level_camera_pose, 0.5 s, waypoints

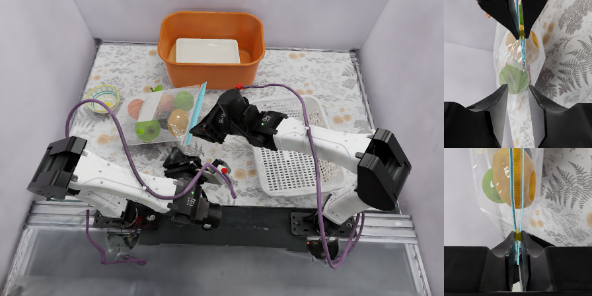R -64 671 404, -68 58 45, 56 81 -20, 7. L -104 666 325, 8 20 98, 43 88 -22, 26. Camera 853, 2 89 46, 100 -2 0
R484668351432558545556581480007 L474667331508520598543588478026

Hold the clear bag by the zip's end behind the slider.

R484668351432558545556581480000 L477666331511516598553583480026
